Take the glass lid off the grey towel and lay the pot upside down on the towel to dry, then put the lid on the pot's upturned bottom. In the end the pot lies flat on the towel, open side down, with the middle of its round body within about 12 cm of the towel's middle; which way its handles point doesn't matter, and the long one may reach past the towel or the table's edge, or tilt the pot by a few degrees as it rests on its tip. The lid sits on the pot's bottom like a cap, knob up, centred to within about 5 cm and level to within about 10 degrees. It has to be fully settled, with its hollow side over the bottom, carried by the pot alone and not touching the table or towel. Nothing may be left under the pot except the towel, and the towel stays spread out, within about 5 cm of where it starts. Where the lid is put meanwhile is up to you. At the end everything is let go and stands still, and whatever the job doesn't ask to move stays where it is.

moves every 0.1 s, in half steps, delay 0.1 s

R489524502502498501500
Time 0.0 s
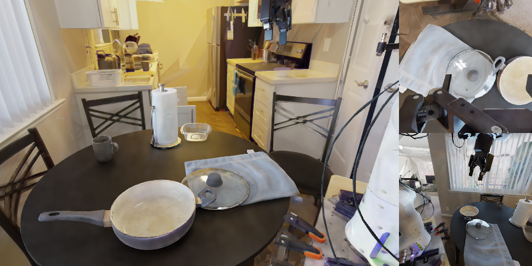C523 R554515432500597477434483427089e618456347

R480548503502494501500
R467574507504492501500
R459588506506488502500
R457594507506488502500
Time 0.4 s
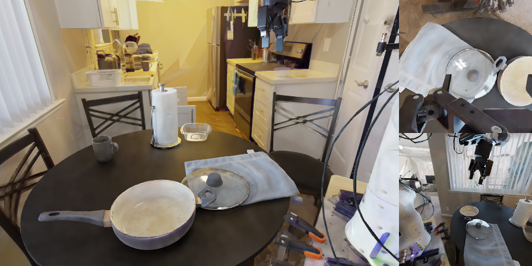C523 R552521433501598478435484426089e617456348

R468568505506490502500
R470566505506490502500
R467568507507488503500
R463578507507488503500
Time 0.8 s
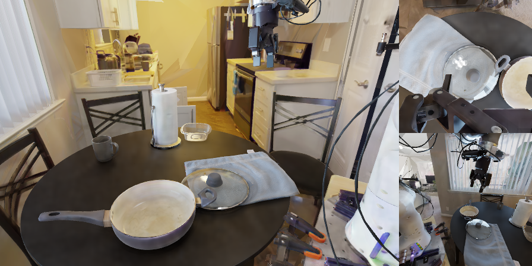C523 R547532433502598479437485423089e615455349

R470564505506490502500
R470570505506490502500
R467572508507488503500
R462582509507488503500
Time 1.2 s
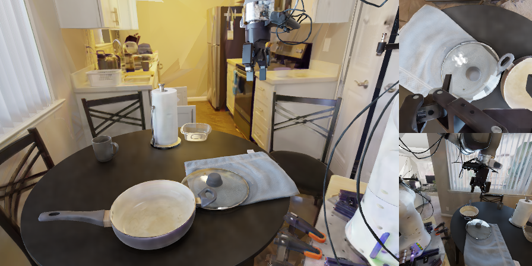C523 R542544434502598482441487420089e612455351

R468566505506490502500
R467568507506488502500
R465572508506488502500
R460582508507488505500
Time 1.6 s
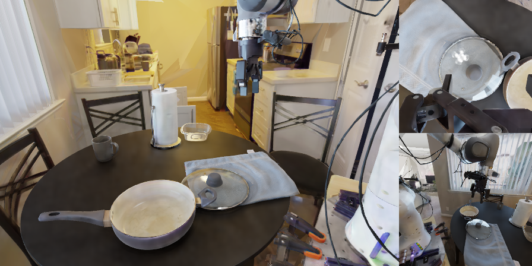C523 R538554434503599484444488418089e609455354

R467566507505490504500
R466570504503490503500
R461572506505488504500
R457580507505488504500
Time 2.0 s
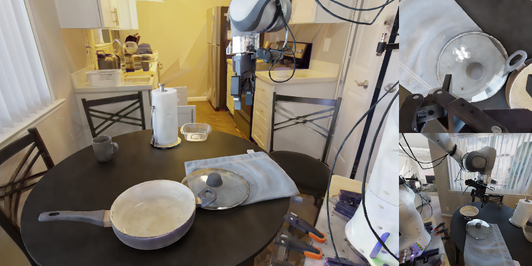C523 R534565435503599487448490415089e604455358

R464566505503490503500
R464570505503490503500
R461574506505490504500
R457582507505488504500
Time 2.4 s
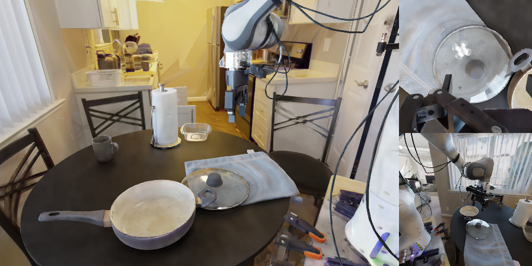C523 R529577436503599490453492412089e596456362

R466566504503490503500
R466570506503490503500
R463574507505490504500
R458584507507488505500
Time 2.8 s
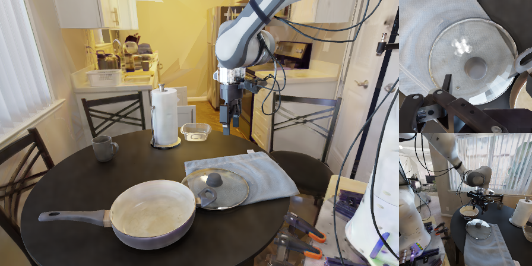C523 R524587437503600492457494410089e589457367

R466568506505490504500
R466574504503490503500
R465576508503490503500
R461584511505490504500
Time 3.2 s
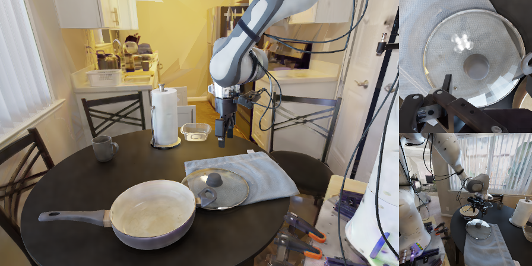C523 R520599437503600494461496408089e581460371

R466568510505492504500
R465572512505490504500
R464568514505490504500
R464566514505490504500
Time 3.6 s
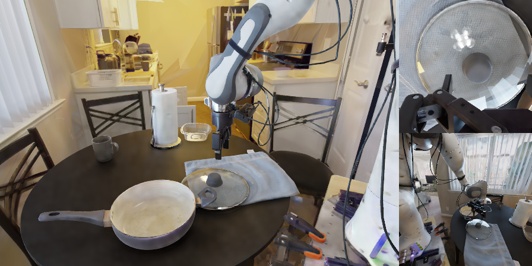C523 R517610437502600496465497407089e573464376

R467562513503492503500
R472548512503494503500
R475540514503494503500
R478532513503494503500
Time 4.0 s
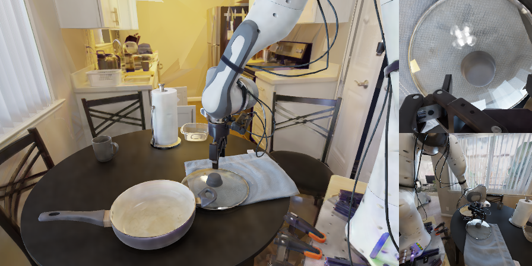C523 R514619437502600498468499405088e567469379

R480526512503494503500
R481524510
R483522511
R483520511
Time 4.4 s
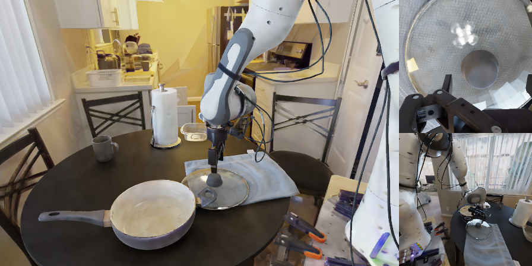C523 R513623438502600499470500405088e564471381

R483520511
R483518511500496504500
R486512509
R487508510
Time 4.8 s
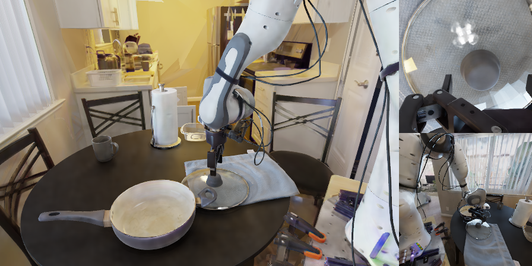C523 R512625438502600499470500405088e562473382

R489504511
R489500511
R490500509
R490500509
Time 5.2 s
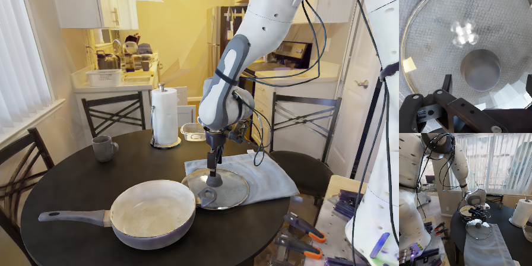C523 R512626438502600499471500404088e562474383

R491502507
R494502504
R497502503
hold
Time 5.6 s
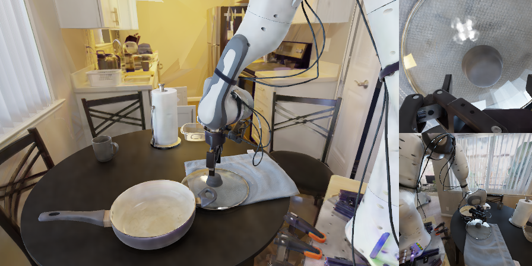C523 R511626439501600499471499404088e562474383

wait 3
R500516500
R499528502
R499538502
R501540503
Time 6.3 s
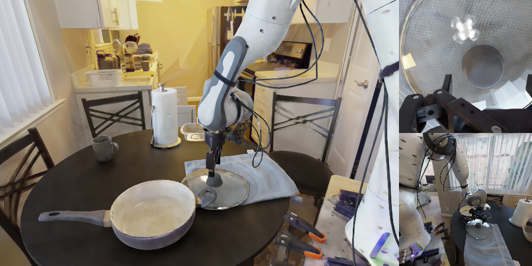C523 R510627439500600499471499404088e561475384

R499534504
R499526504
R497520503
R497518503
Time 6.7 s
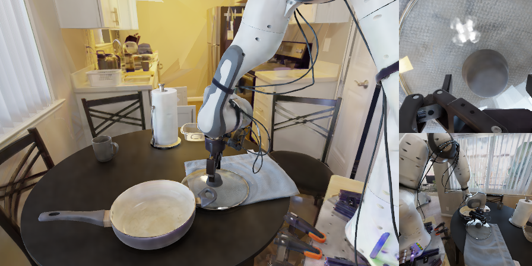C523 R511633439501600499471499404088e558478386

R499518502
R499516502
R499514502
R499508502
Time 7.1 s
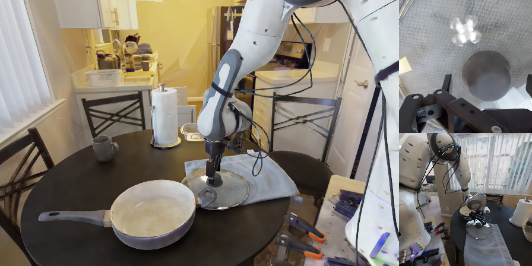C523 R511635439501600499471499404088e557480387

R499504502
hold
hold
R500500500500500500460
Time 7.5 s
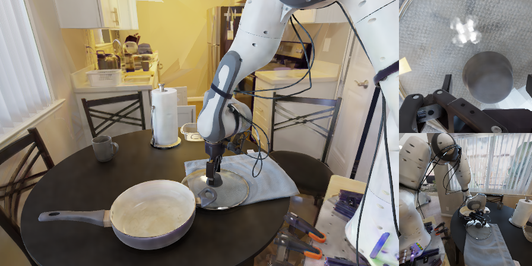C523 R511636439501600499471499404088e557480388

R500500500500500500460
R500500500500500500460
R500500500500500500460
R500500500500500500460
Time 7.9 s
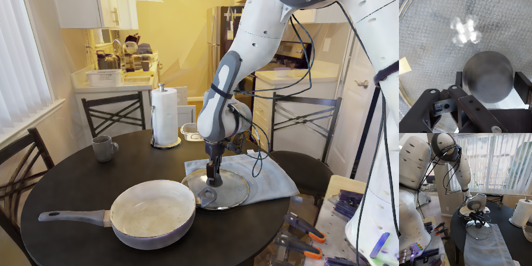C523 R511636439501600499471499404065e557480388

R500500500500500500460
R500500500500500500460
R500500500500500500460
hold
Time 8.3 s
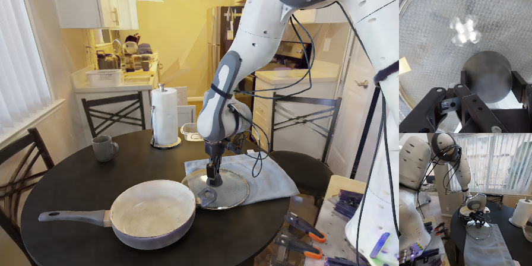C523 R510636439500600499471499404055e557480388

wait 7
R505494519500498500490
R511488539500496500490
R520480564500494500490
R525472585501492498490
R525466589501492498490
R526462592499490497490
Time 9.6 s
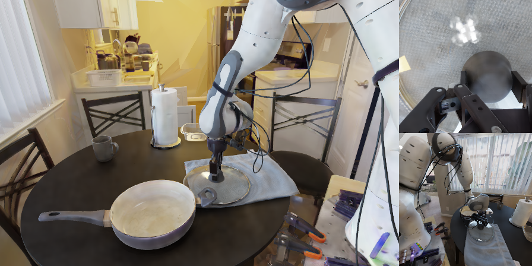C523 R513636447499600500474500404055e558481391

R527460590499490497490
R528460593500488496490
R521466566500492496490
R521470566498492495490
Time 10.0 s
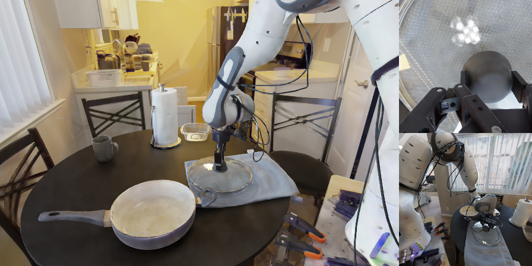C523 R518633461499600501477500403055e562482396

R524470571498490495490
R527470584498488495490
R523472567500492496490
R525472572500492496490
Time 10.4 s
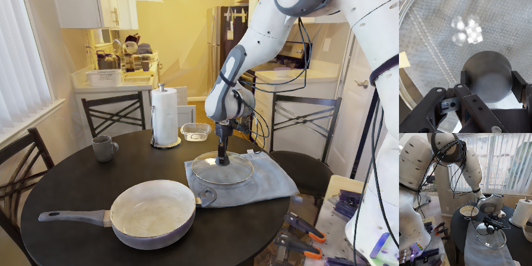C523 R521632469499600500481500402055e564484399

R527474575498490495490
R529472586498488495490
R521474568500492496490
R523474573500492496490
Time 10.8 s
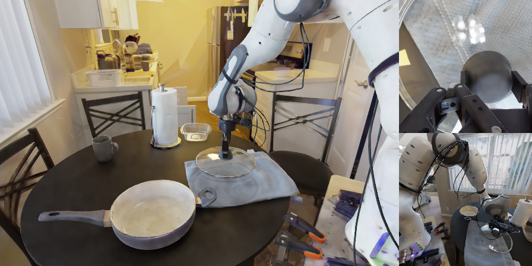C523 R525630481499600500485500401055e566487404

R524476576498490495490
R526476587498490495490
R520476570498492495490
R520478574500492496490
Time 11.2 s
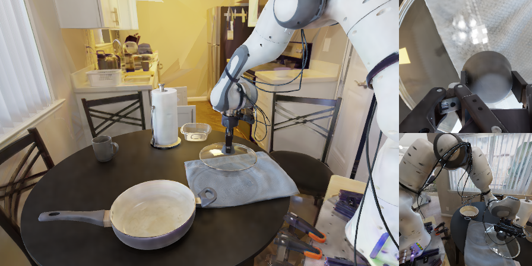C523 R529630492499600500488500401055e568490409

R521480579500490496490
R523478589498488495490
R517478571498492495490
R520480576498492495490
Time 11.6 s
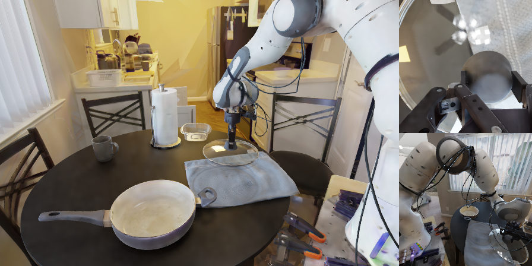C523 R533630502499600500492500400055e570495413

R520482581500490496490
R520482592499490497490
R515482572499492497490
R517488573500492496490
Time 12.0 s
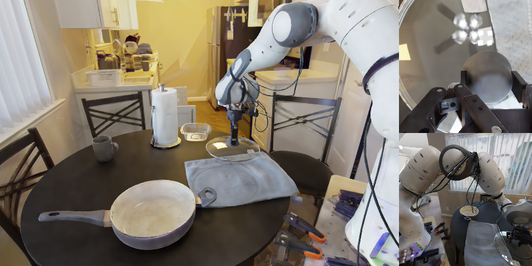C523 R537630513499600500495500400055e572501418

R514492570498494495490
R512494569498494495490
R509494564498494495490
R507490552500494496490
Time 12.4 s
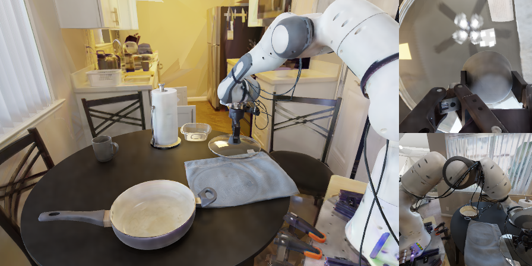C523 R540632521499600500497500400055e574509422

R504494540500496496490
R499494530
R498494523
R497494518
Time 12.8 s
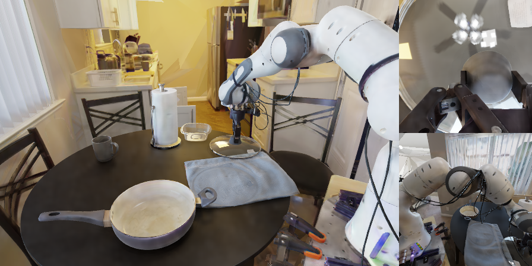C523 R542636526499600500498500400055e575515424

R498492516
R499494519
R500498517
R500502517
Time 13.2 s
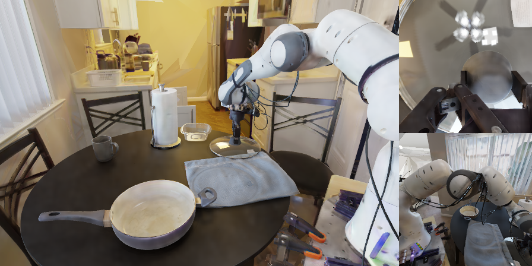C523 R542636527499600499498499400055e575517425

R499502514
R499502514
R499500514
R499500514
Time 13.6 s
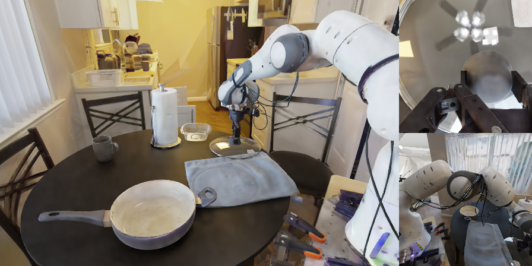C523 R542637527499600498498498400055e575518425

R499500514
R499500514
R501500513
R503500510
R504502506
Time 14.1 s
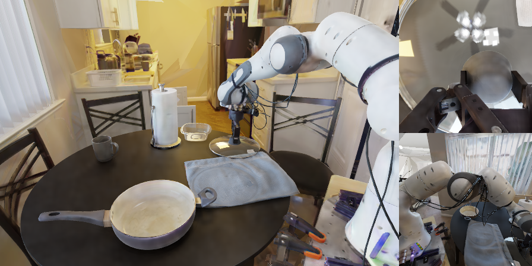C523 R541637528500600499500499400055e575519426

R503502503
hold
hold
hold
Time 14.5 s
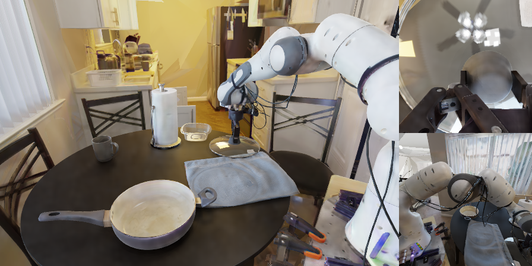C523 R541637529500600500500500400055e575520426

hold
hold
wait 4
R501500496500500500527
R501500496500500500527
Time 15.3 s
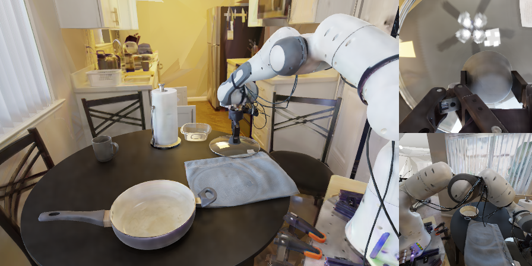C523 R541637529501600500499500400055e575520426

R501500496500500500527
R501500498500500500520
R497496497500500500510
R496494499
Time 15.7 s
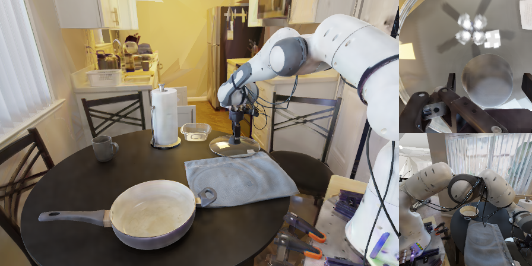C523 R542637529501600500499500400081e575520426

R496494499
R497494497
R497494497
R497494497
R497494497
R499494497
R498462495499498502500
R497430492499498504500
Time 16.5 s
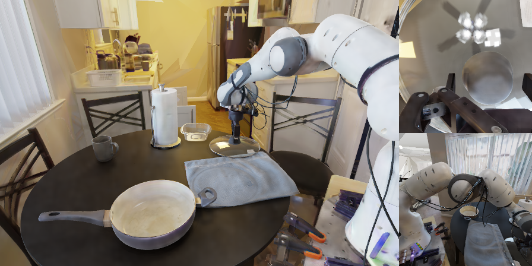C523 R541637529501600500499500400082e574519426

R480394473497496507500
R466372450494494509500
R450390425492492510500
R442416406490492509500
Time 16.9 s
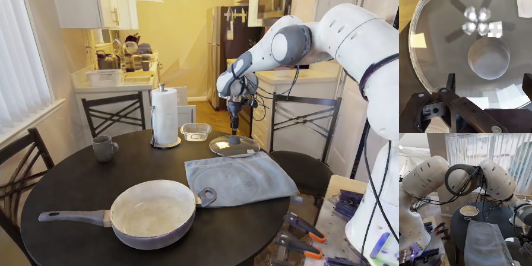C523 R538623530498600503500503400082e575511423

R439444397490494509500
R456470414491496507500
R455486418493498508500
R451494423494498509500
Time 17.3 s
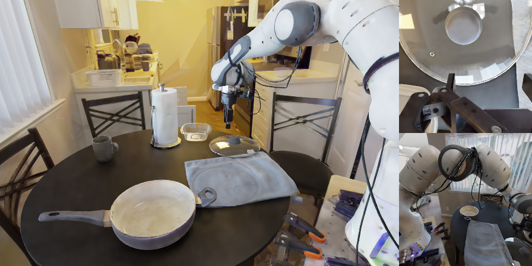C523 R529613520495600501503501400082e573500418

R441498419496498509500
R449498433496498509500
R445496431496498509500
R443494431496498509500
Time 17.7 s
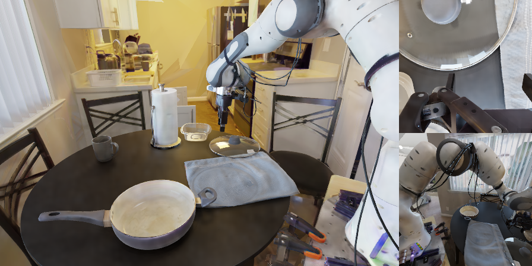C523 R520613511492600499505499400082e572495414

R439494425498498510500
R449494437499498508500
R446496434499498508494
R445496431497498507494
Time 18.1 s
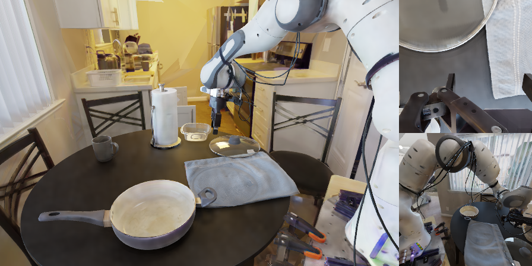C523 R511613502489599499507499400081e570492411

R439496427496498509495
R449494437497500507500
R447494437499500508500
R444494433499500508500
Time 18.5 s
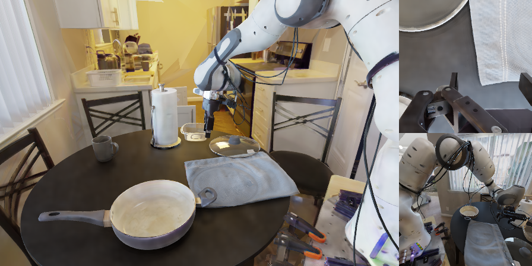C523 R503613493487599498508499400075e568490408

R439494427498498510500
R451494438497498507500
R449494437497498507500
R445494438499498508500
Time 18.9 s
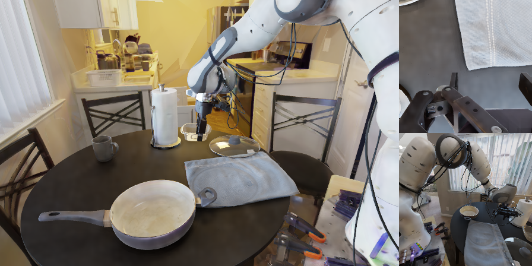C523 R494613485484599497510499400075e566488405

R439494431498498510500
R450496440499500508500
R449496439497500507500
R446494436497500507500
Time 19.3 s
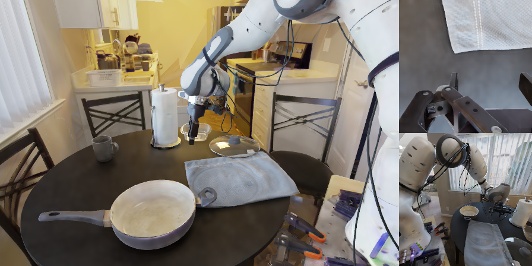C523 R485613476481598497511499401075e564487402

R439494431499498508500
R450494442499498508500
R448494441497498507495
R445494438497498507495
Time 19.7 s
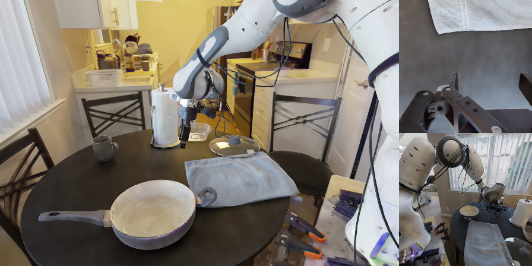C523 R476613467478598496512499401075e561486400

R440494434499498508500
R449496444499500508500
R448496441497500507500
R444496440497500507500
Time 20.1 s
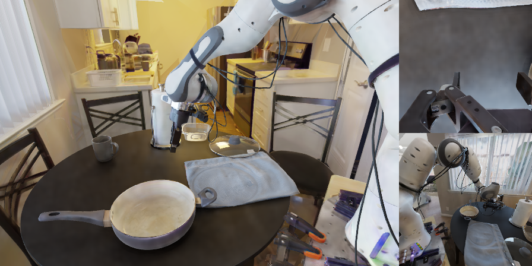C523 R467612459475597496514499401070e559486397

R437496435497498507500
R448498445497498507500
R445500444497498507500
R441502443499500508500
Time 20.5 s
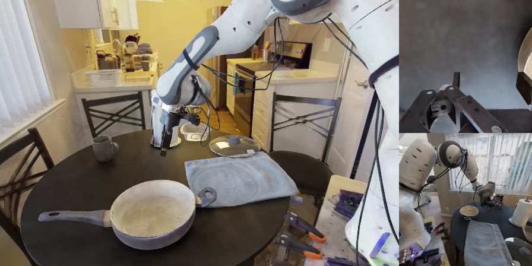C523 R459611450473596495516499401070e556486395

R434504438499500508500
R443508448497500507500
R439510446497498507500
R437510447497498507500
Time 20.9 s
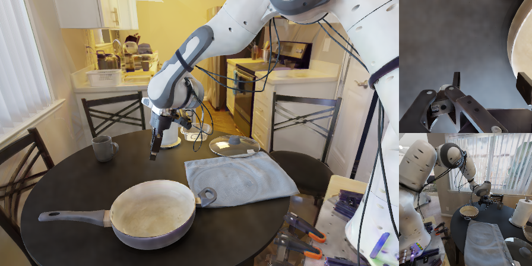C523 R451611441471595494517499401070e553486392

R427508444497498507500
R434508455497500507500
R428506453496500509494
R425508451498498510494
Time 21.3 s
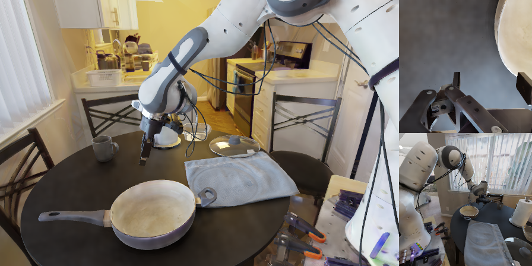C523 R443611432469595494518499402070e550487389

R419508445498498510495
R429510455497500507500
R428510453497500507500
R424510453497498507500
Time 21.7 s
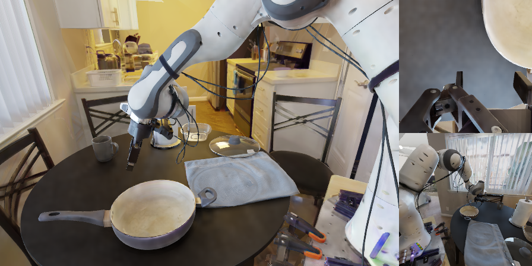C523 R434610424466594493519500402064e547489387

R417508448496498509500
R428510459497498507500
R427510456499498508500
R424510453499498508500
